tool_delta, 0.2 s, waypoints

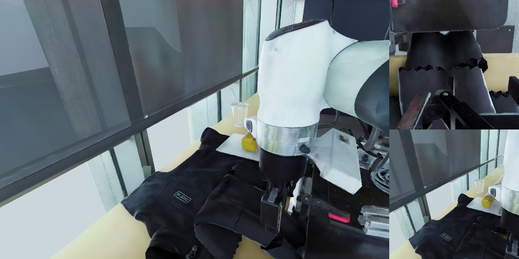R 138 334 278, 2 100 -2, -55 -1 -84, 71. Camera 444, -4 41 91, 100 9 0

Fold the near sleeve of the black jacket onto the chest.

R515492492500497502501
